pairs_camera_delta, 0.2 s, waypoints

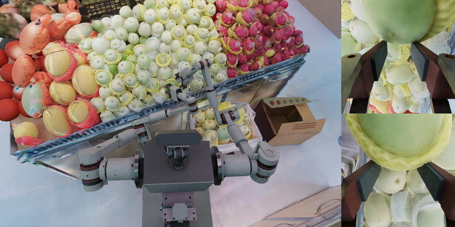R 51 -211 1431, -32 17 93, -49 -87 -1, 52. L -31 -166 1391, -46 -29 84, 21 88 42, 34. Camera 2222, -2 -46 -89

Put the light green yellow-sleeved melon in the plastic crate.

R: position x=+5 y=+5 z=-5 rotation rx=-1.4 ry=+0.7 rz=+1.3 grip=-1 | L: position x=+10 y=+4 z=-3 rotation rx=-0.5 ry=+1.9 rz=+0.2
